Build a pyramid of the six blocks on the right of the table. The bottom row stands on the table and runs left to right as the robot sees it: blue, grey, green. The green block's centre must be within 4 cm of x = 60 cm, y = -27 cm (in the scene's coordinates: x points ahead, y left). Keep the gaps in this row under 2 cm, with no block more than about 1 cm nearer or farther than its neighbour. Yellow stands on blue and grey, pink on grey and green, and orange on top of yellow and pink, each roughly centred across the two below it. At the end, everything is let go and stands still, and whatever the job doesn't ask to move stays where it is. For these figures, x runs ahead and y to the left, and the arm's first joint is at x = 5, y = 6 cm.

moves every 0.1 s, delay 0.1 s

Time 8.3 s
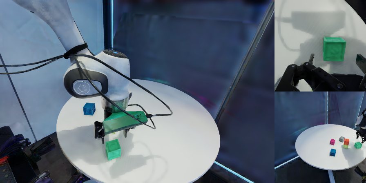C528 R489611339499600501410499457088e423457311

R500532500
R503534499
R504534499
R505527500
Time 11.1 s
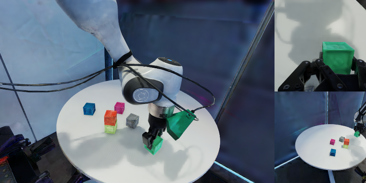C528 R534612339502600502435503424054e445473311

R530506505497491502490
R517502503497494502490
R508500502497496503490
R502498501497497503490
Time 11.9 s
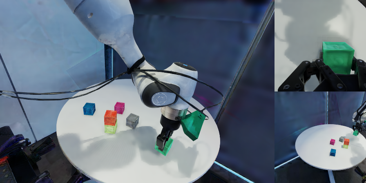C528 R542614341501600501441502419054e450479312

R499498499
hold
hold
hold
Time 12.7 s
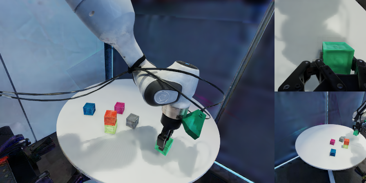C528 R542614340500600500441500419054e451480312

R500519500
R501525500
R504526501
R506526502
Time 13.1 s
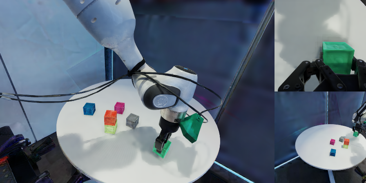C528 R540619340497600499441498419054e452482312

R507520502
R507515502501501497490
R507509503501501497490
R507504503501500497490
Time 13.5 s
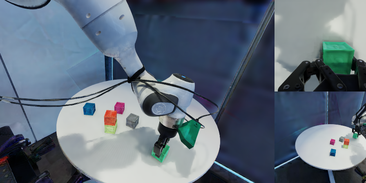C528 R540624340497600499441497419054e454486313

R507502503501500497490
R506502502501500497490
R505502501
R505502501
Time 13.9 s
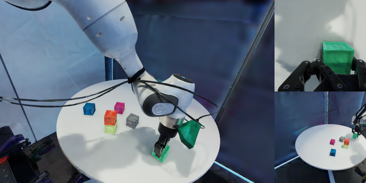C528 R541624340498600499441498419054e454486313

R504502501
R502502501
R500501500501500499535
R499501500501500500535
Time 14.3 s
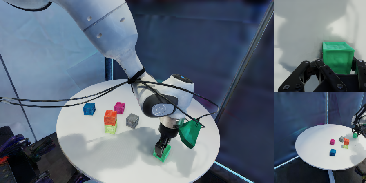C528 R542624340500600499441499419054e454486313

R498501500500500500535
R498500500500500501527
R498492500500500500518
R499485500500500500509
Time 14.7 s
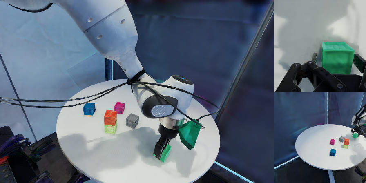C528 R542625340500600499441500419088e454486313

R497465502
R495446504
R483435516500498501500
R469432526499497502500
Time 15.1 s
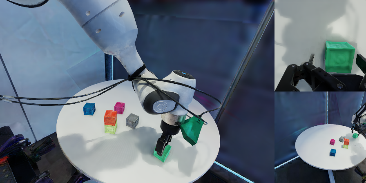C528 R544617343502600502441503419088e451482312

R451447542498495503500
R438464554497493503500
R432484560496492503500
R431496561496492502500
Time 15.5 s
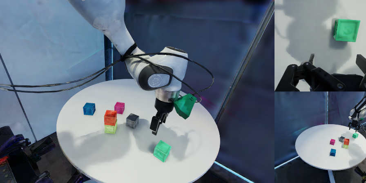C528 R532605360501600503447503416088e444474315

R437503555496492502500
R445505550497493501500
R458504540497494500500
R468504532498495499500
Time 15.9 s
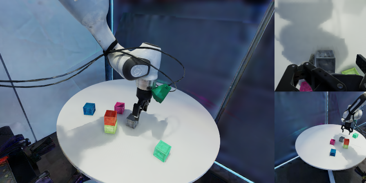C528 R516607378499600502453501412088e438473320

R480503520498497498500
R487503512498498498500
R494502503498499498500
R498501499
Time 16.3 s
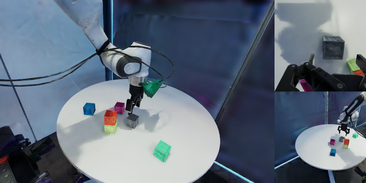C528 R508608386499600502456501410088e435474323

R500500496
R500500496
R500500496
R500500496
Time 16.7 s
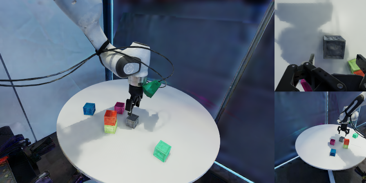C528 R508608386499600502456501410088e435474323

R500499496
R500499497
R499499498
R499498499
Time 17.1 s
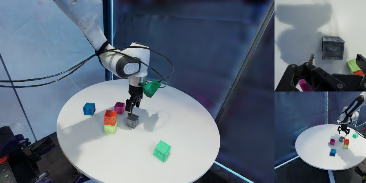C528 R508608386500600500456500410088e435474323

R499498499
R500498499
R500498499
R500498499
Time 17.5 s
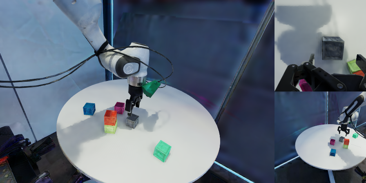C528 R508608385500600500457500410088e435474324

hold
R499498500
R499498500
hold
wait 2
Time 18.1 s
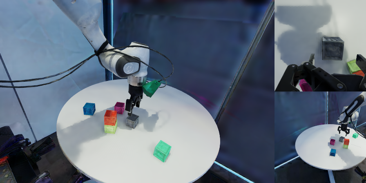C528 R508608385500600500456500410088e435473323

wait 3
R500509500
R500517500
R501528501
R502537503
R503542504
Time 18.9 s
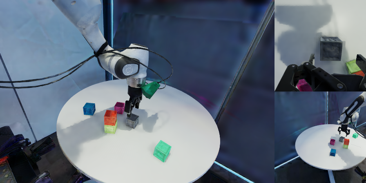C528 R507612384500600499456499410088e435475324

R504543505
R506536506
R508528507
R509518508
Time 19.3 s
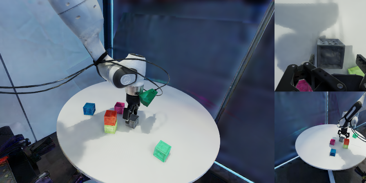C528 R506621383500600498457499410088e437479327

R509512509
R509508508
R508508508
R508508507501501501460
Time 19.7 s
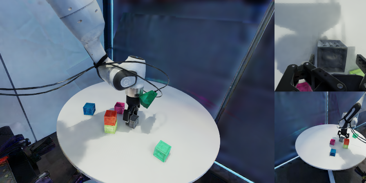C528 R506622383501600498457499410088e438480327

R507509507501501501460
R506509506501501501460
R504507504501501501460
R502504502500500501460
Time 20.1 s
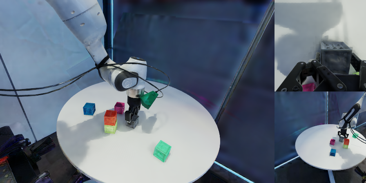C528 R508624385500600500456500410057e439482327

R500501502500500501460
R498493500500500501460
R497486499500500501460
R502472490499501501460
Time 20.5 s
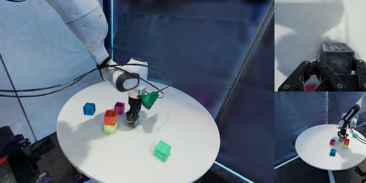C528 R509624386501600500456501410054e440483327

R506459480499503501490
R517458457499506501490
R526461435499509501490
R529473421499510501490
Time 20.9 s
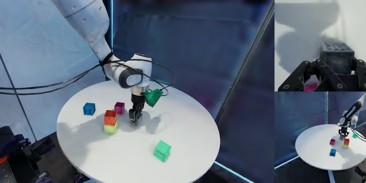C528 R514618382501600501453501412054e441480324

R527483417499509502490
R519490429499507502490
R512492442500506501490
R503492461500503501490
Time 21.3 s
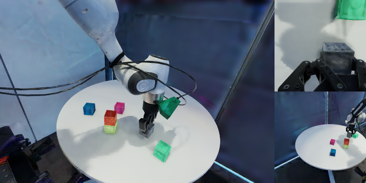C528 R528615357500600499442499418054e445477315

R498491475501502501490
R494490486
R492489492
R491489494
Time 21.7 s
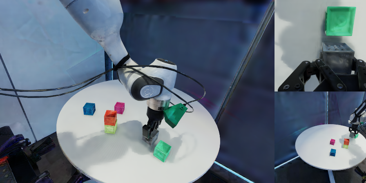C528 R530616352499600499440499420054e447476313

R490489495
R490489495
R490489495
R491490495
R493493496
